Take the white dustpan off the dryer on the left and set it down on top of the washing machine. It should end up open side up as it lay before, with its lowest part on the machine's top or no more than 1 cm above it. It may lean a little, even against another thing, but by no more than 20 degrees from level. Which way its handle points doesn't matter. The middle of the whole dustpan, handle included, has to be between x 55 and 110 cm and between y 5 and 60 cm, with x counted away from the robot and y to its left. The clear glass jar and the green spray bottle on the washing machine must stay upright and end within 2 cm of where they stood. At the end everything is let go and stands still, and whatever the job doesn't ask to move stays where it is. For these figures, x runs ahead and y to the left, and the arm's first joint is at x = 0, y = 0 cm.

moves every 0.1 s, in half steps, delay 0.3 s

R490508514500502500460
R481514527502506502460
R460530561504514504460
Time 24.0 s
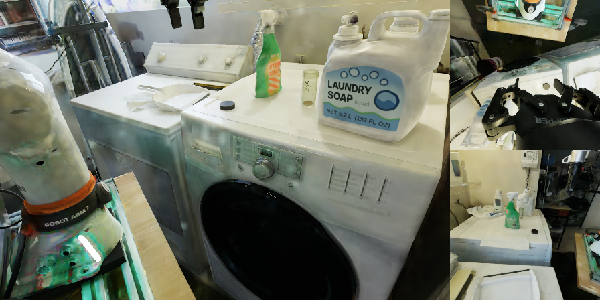C531 R482514395502600499439502579088e383453325

R441546590508522504467
R424560614512532506477
R416568625514540506487
R412570629516548509500
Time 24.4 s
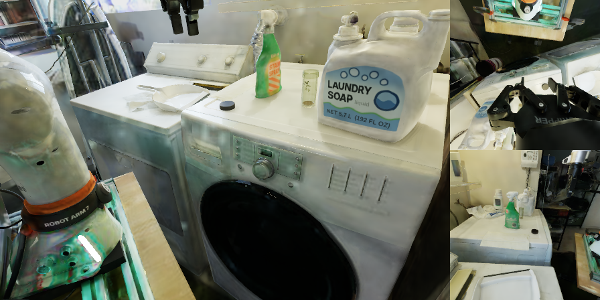C531 R478517401500600500442500582054e383452326

R412570629518552509500
R412570629520556507500
R412570629520558507500
R412570629522562507500
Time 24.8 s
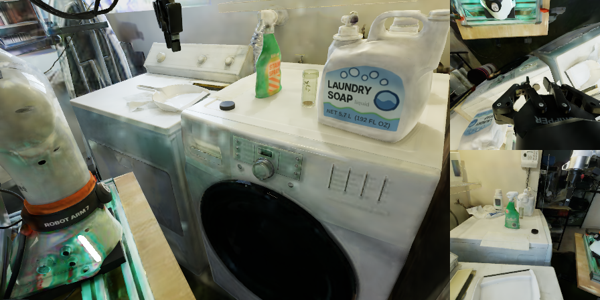C531 R465526420498600507460492591041e383452328

R412570629522562505500
R414572627522564505500
R416574627522564503500
R418576627522562503500
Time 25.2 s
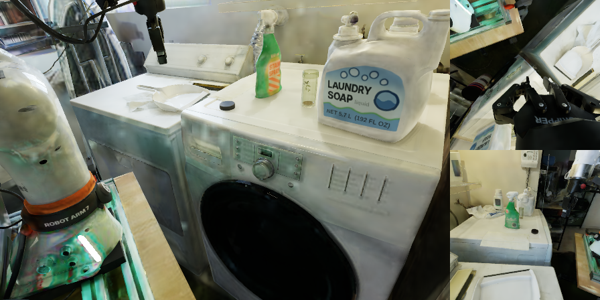C531 R452536440500598518488482598041e382451332

R420578627522560501500
R426580628522558501500
R432582630520556501500
R436584634518552501500
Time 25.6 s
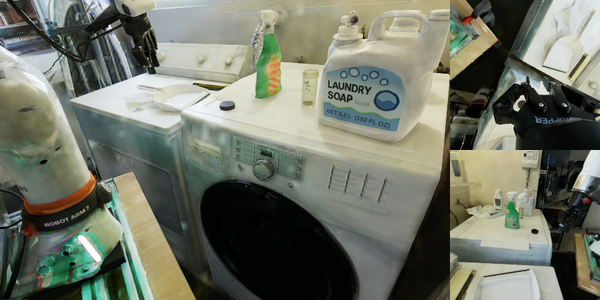C531 R438547459508596528517471594041e382451339

R442584636516546503500
R461560603512532504500
R471556593510524504500
R477558589510520504500
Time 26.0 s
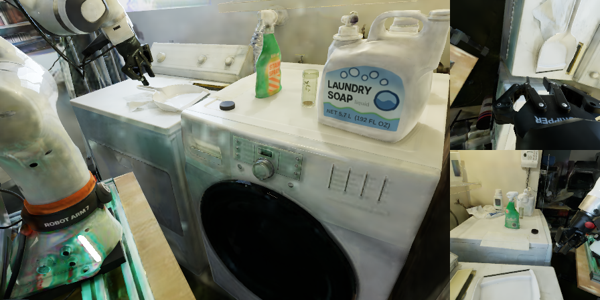C531 R427560476520592533538461584041e381451353

R485562580506514502500
R494562566504510502500
R503538544502506502500
R505518528502506500500
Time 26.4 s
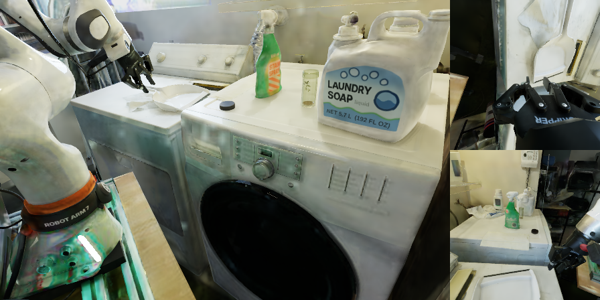C531 R423569486522591535546459578041e381454366

R501504518
R500500514
R500500512
R502502510
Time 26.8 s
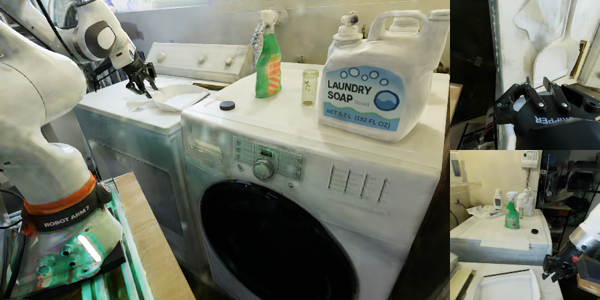C531 R423575492523591534548459577041e381457375

R502502508
R502502506
hold
hold
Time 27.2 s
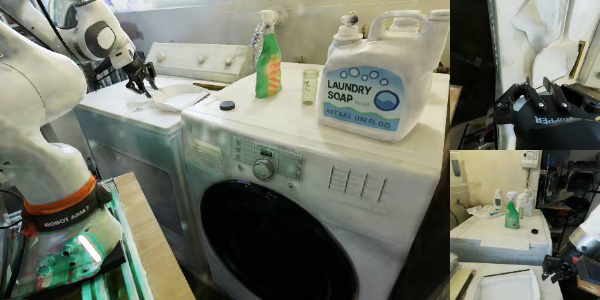C531 R423575493523591535549458577041e381457376

hold
hold
hold
hold
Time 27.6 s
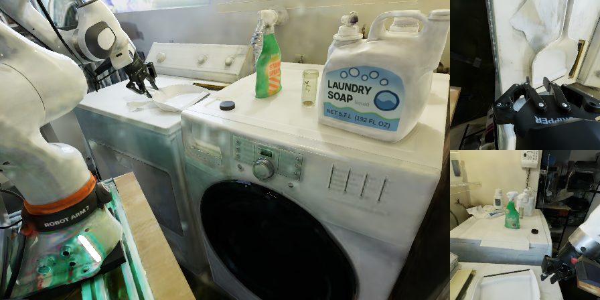C531 R423575493524591535549458576041e380458376

R506514502
R510528506
R521554517500496500500
R531574525
R533580529500494498500
R533576533500494498500
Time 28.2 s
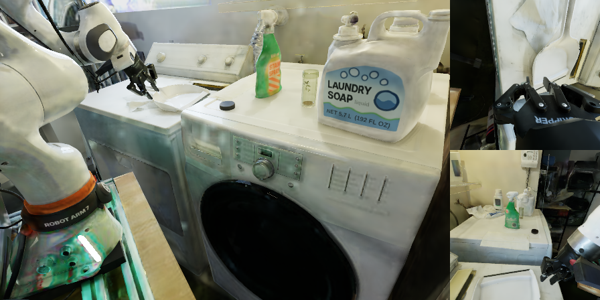C531 R424579494523591535551458575041e381460380

R523558531500494498500
R513542528500494498500
R503520520500492498500
R499506516502492498500
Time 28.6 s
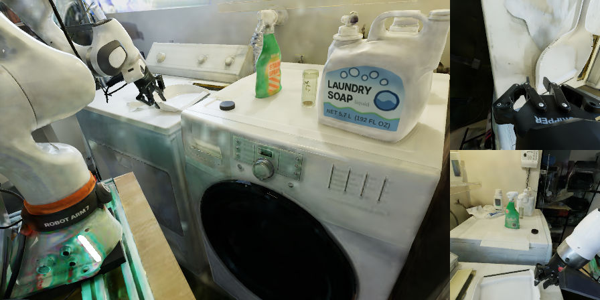C531 R428591497523591534551459575041e383464389

R496496512502492498500
R498492508502494498500
R498492506500494498500
R500492504500494498500
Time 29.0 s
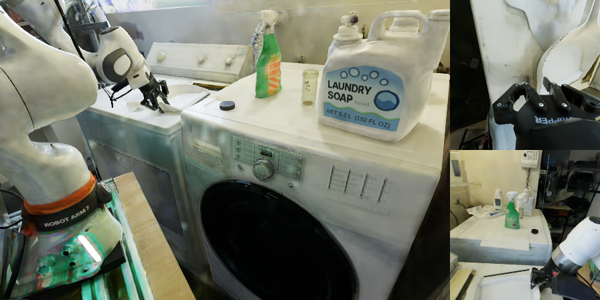C531 R429595499523591534551459576041e384467393

R500492504
R500494502
R500496500
R502496498
